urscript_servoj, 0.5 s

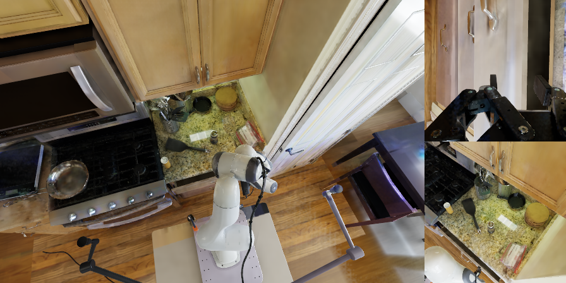R joints -16 45 -29 -134 104 120 -53, 372 -244 -42, 57 34 -75, 79 2 61, 53. Camera 4 59 1400, 42 -11 -90, -25 -97 0
servoj([-0.2772, 0.7872, -0.5051, -2.3469, 1.8093, 2.0981, -0.9315])
rq_move(100)

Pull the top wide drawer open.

servoj([-0.3086, 0.8290, -0.5186, -2.2647, 1.7543, 2.0868, -0.8861])
rq_move(82)
